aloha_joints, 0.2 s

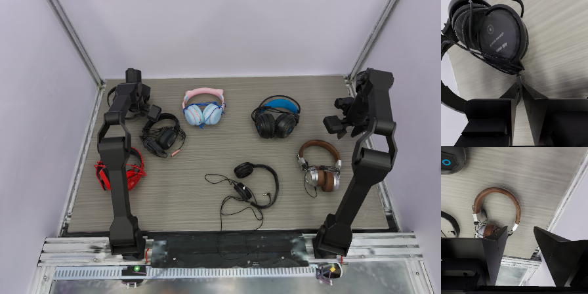R joints -16 118 109 -87 2 -25, 352 -414 139, -12 0 -99, 16 -99 -2, 45. L joints 4 141 117 -42 -9 26, 563 373 23, 38 19 -91, -29 -91 -31, 5. Camera -171 9 960, 51 2 -86, 0 -100 -2
[0.069, 2.466, 2.037, -0.736, -0.160, 0.462, 0.06, -0.283, 2.061, 1.900, -1.522, 0.029, -0.443, 0.52]

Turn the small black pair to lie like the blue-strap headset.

[0.070, 2.460, 2.041, -0.743, -0.161, 0.462, 0.00, -0.283, 2.061, 1.900, -1.522, 0.029, -0.443, 0.52]
